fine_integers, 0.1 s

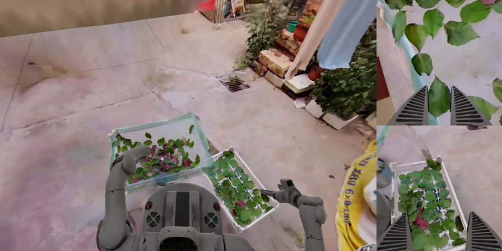R 344 -560 584, 56 14 -82, 24 -97 0, 119. L 583 499 443, 16 71 -69, -26 -64 -72, 46. Camera -68 -20 1695, 64 -1 -77, 0 -100 1
34414,-56005,58372,-29007,-3576,-9176,11873,58292,49852,44350,-22941,3881,-510,4610

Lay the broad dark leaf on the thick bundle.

34415,-55999,58367,-29000,-3565,-9175,11866,58307,49731,44569,-22952,3803,-479,3459
